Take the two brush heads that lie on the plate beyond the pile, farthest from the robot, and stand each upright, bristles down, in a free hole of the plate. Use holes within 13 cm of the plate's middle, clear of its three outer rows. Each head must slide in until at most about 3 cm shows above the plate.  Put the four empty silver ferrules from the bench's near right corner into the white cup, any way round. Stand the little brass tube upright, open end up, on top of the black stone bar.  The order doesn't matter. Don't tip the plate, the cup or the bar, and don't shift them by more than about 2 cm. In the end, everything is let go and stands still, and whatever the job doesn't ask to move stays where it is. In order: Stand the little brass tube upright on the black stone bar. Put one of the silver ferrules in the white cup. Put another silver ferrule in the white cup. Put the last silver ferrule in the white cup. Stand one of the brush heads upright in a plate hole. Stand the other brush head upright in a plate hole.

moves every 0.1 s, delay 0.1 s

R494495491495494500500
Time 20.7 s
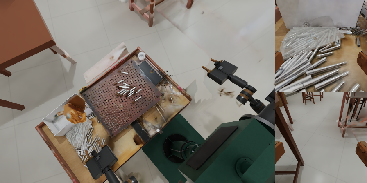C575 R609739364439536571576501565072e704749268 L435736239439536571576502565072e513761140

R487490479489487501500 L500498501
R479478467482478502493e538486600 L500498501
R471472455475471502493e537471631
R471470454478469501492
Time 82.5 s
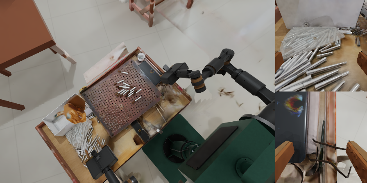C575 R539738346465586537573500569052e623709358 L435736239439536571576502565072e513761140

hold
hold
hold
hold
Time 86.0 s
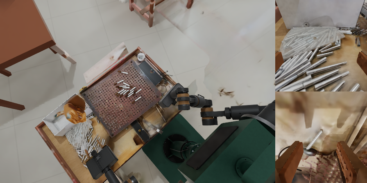C575 R541747307489599509433500425033e599733291 L435736239439536571576502565072e513761140

R499516502
R499513501
R499507500
hold
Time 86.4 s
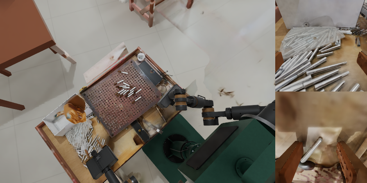C575 R540753307489599509433500426033e602736291 L435736239439536571576502565072e513761140

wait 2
R500501500
R500503500
R500503500
R500500500
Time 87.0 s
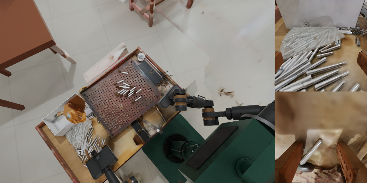C575 R540753307489599510433500425033e602736291 L435736239439536571576502565072e513761140

R500500500
R500500500
R501499500
R501498500
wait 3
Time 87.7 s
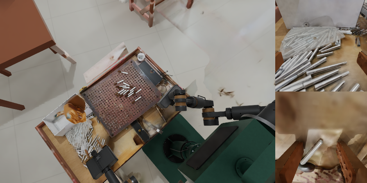C575 R540753307490599510433501425032e602736291 L435736239439536571576502565072e513761140

R501500500
R502500500
R501501500500500500468
R500500500500500500468
R500500500500500500478
R500500500500500500489
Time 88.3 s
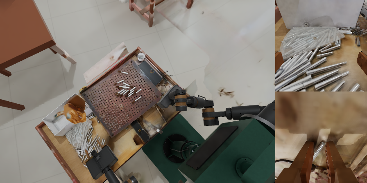C575 R540753307489599510433500425000e602736291 L435736239439536571576502565072e513761140

hold
hold
hold
R501493500500500500529
R501485499500500500529
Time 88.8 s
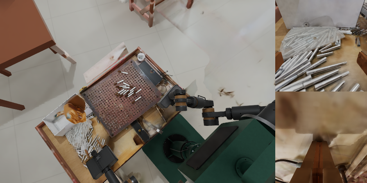C575 R541753307490599510433501425007e601735291 L435736239439536571576502565072e513761140

R501476498500500500522
R502469497500500500511
R501476498
R500485499
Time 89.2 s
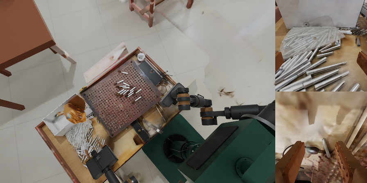C575 R541743307490599510433501425029e597732291 L435736239439536571576502565072e513761140

R500493499
hold
hold
hold
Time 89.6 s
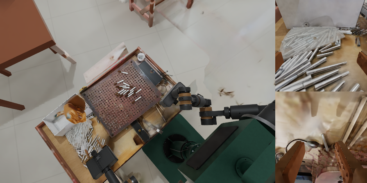C575 R541740306490599510433501425029e596730291 L435736239439536571576502565072e513761140

R496506502502493503491
R493511504503486505491
R493516506503484505486
R492518506504482505489
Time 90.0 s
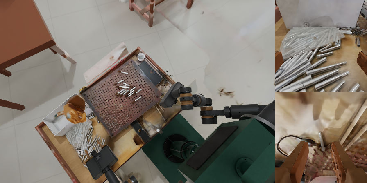C575 R539743307483598511445499417019e599733293 L435736239439536571576502565072e513761140

R495518505502490503495
R497517503
R499509501
R500502500
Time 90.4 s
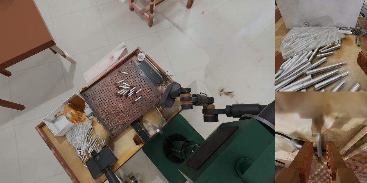C575 R537750309478597510455499411012e604738296 L435736239439536571576502565072e513761140

hold
hold
R500502501
R499503501
R499503501
